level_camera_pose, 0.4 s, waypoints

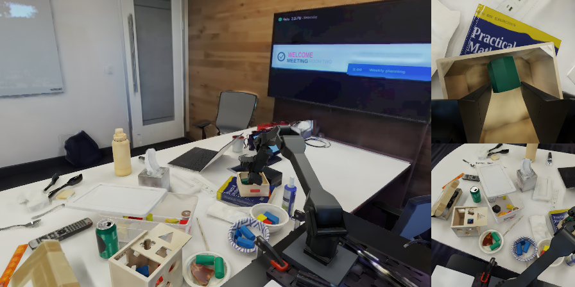R 179 571 1066, -31 94 17, 12 -14 98, 38. Camera 659, 1 34 94, 100 -3 0
R545643517469594517512486598038

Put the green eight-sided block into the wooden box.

R545645517469594516512487598053
